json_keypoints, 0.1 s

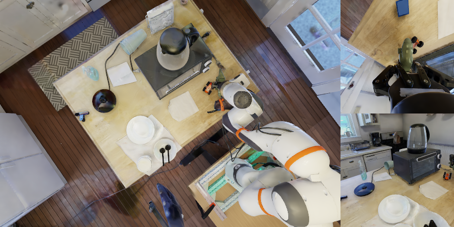R 481 -218 122, 29 -27 -92, 65 76 -1, 40. Camera 493 142 1126, 3 -3 -100, -62 -78 1
{"arm": {"points": [445.9, -186.4, 232.0, 461.4, -241.3, 122.2, 500.9, -195.6, 121.6]}}

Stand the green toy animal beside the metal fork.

{"arm": {"points": [436.4, -229.1, 230.9, 469.2, -266.7, 121.3, 481.3, -250.4, 121.2]}}
